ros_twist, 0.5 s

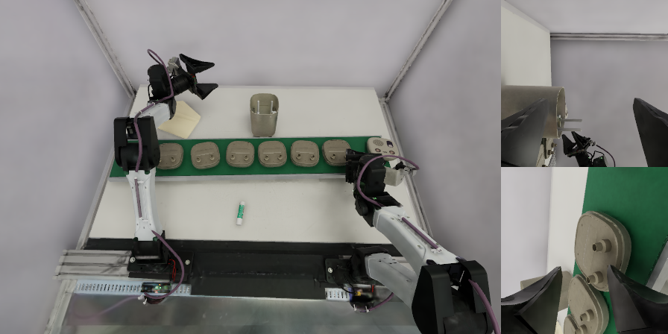R 336 -290 129, 87 -26 -41, -47 -20 -86, 44. L 616 197 211, 69 -73 -2, 3 0 100, 88. Camera -124 11 844, 50 3 -87, 5 -100 -1

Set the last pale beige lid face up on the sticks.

right_twist: {linear: {x: -0.030, y: -0.071, z: 0.040}, angular: {x: -1.42, y: 0.12, z: 0.95}}
right_gripper: {position: 0.045}
left_twist: {linear: {x: 0.000, y: 0.000, z: 0.000}, angular: {x: 0.00, y: 0.00, z: 0.00}}
left_gripper: {position: 0.088}
